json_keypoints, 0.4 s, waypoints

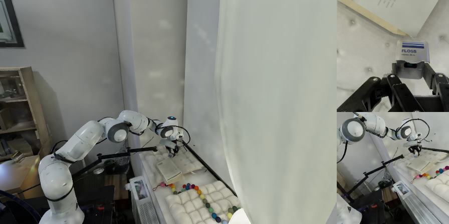R 674 392 109, 5 10 -99, -71 71 4, 40. Camera 392 -695 896, 21 92 -34, 98 -22 0
{"arm": {"points": [668.1, 379.6, 228.6, 694.9, 370.5, 108.1, 652.2, 413.1, 110.6]}}

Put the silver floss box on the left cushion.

{"arm": {"points": [683.0, 399.6, 210.7, 700.9, 402.9, 91.6, 686.4, 417.4, 91.6]}}
